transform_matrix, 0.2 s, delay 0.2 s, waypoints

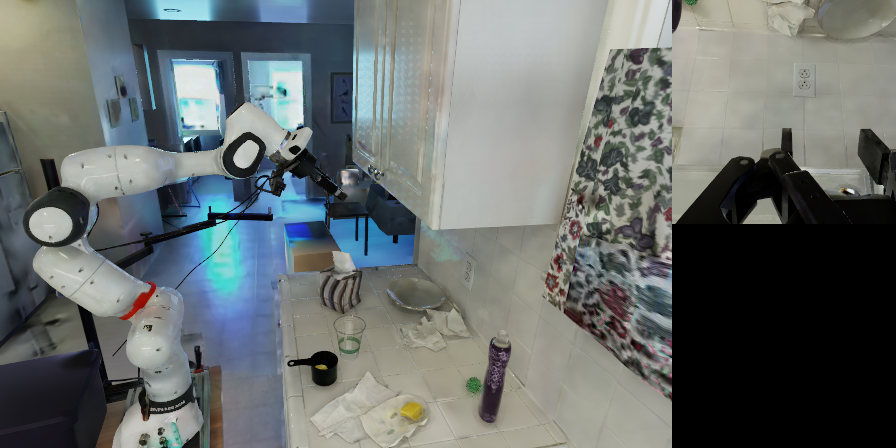R 498 62 482, 76 -8 -65, 9 100 -1, 52. Camera 173 -894 769, 29 89 -35, 95 -31 0
matrix: -0.647 0.094 0.757 0.498 0.051 0.995 -0.081 0.062 -0.761 -0.014 -0.648 0.482; gripper: 0.052

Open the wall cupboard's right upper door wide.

matrix: -0.495 0.149 0.856 0.547 0.076 0.989 -0.129 0.103 -0.866 0.001 -0.501 0.567; gripper: 0.053
